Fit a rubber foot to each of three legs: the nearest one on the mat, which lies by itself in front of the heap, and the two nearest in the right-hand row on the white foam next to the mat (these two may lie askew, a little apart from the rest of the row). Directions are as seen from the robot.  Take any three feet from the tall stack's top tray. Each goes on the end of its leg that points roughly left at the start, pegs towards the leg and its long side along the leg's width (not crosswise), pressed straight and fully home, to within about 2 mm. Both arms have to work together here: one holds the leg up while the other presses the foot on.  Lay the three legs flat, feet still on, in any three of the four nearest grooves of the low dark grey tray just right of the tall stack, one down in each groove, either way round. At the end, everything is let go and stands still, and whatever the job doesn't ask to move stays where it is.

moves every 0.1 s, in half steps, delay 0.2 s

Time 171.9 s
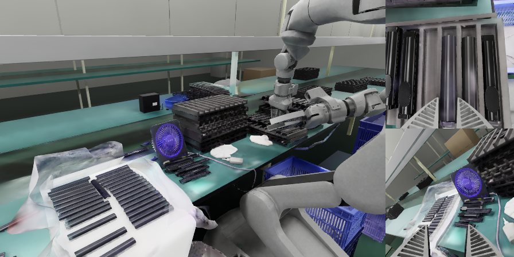C521 R572573448403524498515565574054e734540420 L610606527509597523560514421022e586482437

hold
hold
hold
hold
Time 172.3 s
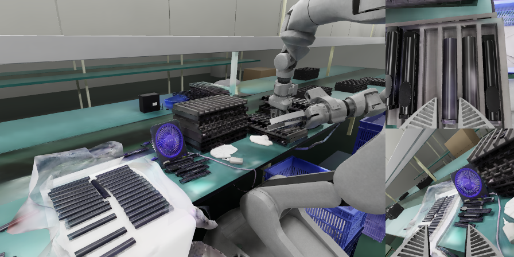C521 R572573448403524498515565574054e734540420 L609606527509597524559514421027e585481437

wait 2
L500486500
L500472500
L482442494500502500512
L466422488502500499512
L443412486502500501524
L433414481503500503518
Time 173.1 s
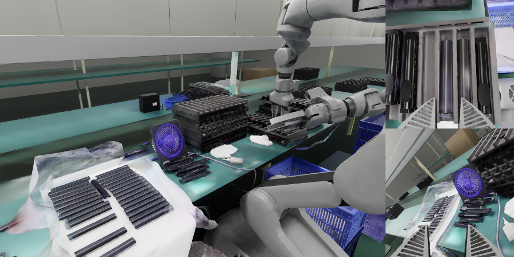C521 R572573448403524498515565574054e734540420 L609598525510597522559512420034e580476436

L449436487502498501516e439460479
L463456493502498501508e460476484
L481482497501500502505
L492492502
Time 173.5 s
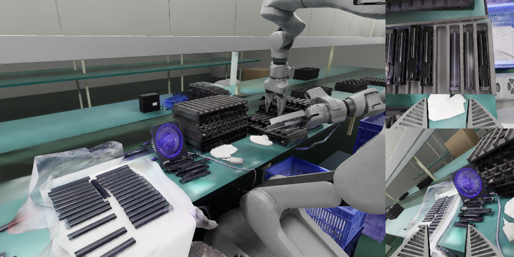C521 R572573448403524498515565574054e734540420 L600585521509597523560513421057e567466432

L499498504
L499498504
L497498505
L497498505
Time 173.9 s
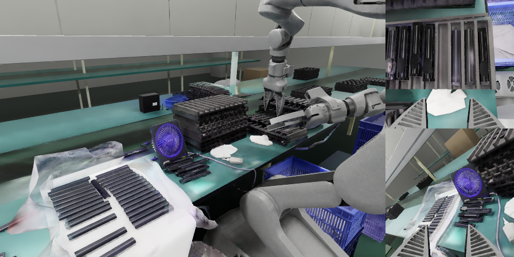C521 R572573448403524498515565574054e734540420 L598583520509597523559513421059e565465432

L499498504
hold
hold
hold
hold
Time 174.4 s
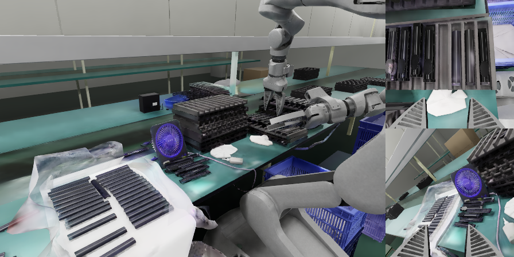C521 R572573448403524498515565574054e734540420 L599583521509597523559514420059e566465432

hold
hold
hold
hold
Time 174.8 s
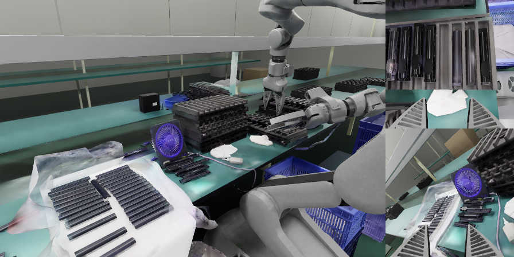C521 R572574448403524498515565574054e734540420 L598583521509597523559514421059e566465432

hold
hold
hold
hold
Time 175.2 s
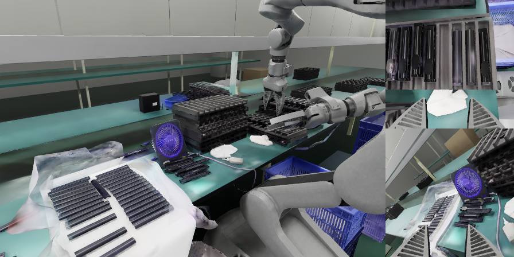C521 R572574448403524498515565574054e734540420 L598583521509597523559514421059e566465432

hold
hold
hold
hold
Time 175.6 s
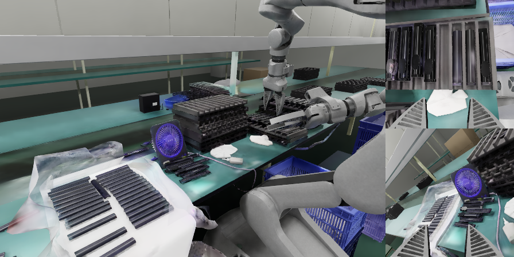C521 R572574448403524498515565574054e734540420 L598583521509597523559514421059e566465432

done
